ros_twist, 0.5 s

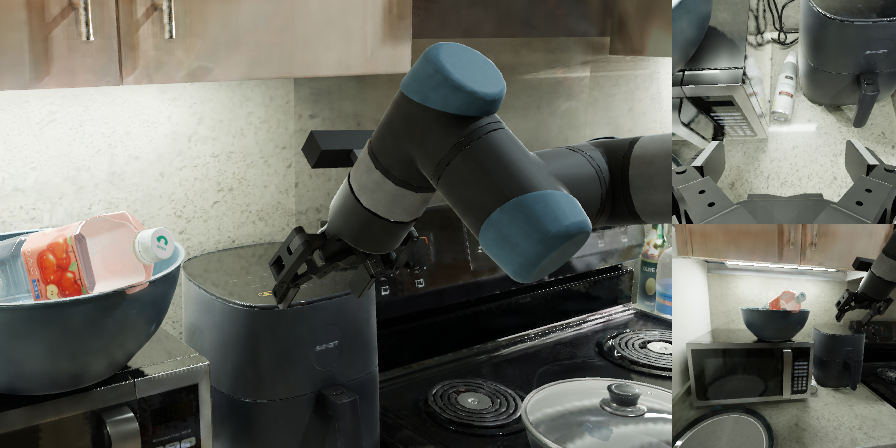R 498 70 382, 62 -12 -78, -27 -96 -7, 85. Camera -36 686 648, 62 -75 -23, -77 -64 0

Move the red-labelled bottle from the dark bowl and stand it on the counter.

twist: {linear: {x: 0.028, y: 0.160, z: 0.093}, angular: {x: -0.11, y: -0.61, z: 0.36}}
gripper: {position: 0.085}
